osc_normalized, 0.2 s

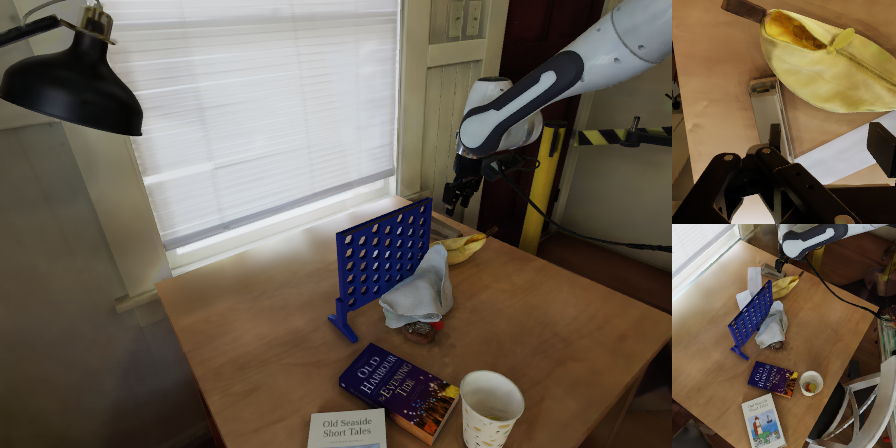R 570 -439 139, 14 -7 -99, 41 91 -1, 66. Camera 444 526 605, 41 -78 -47, -90 -43 -6

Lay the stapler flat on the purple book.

[0.081, -0.133, -0.029, -0.006, -0.005, 0.025, -0.49]
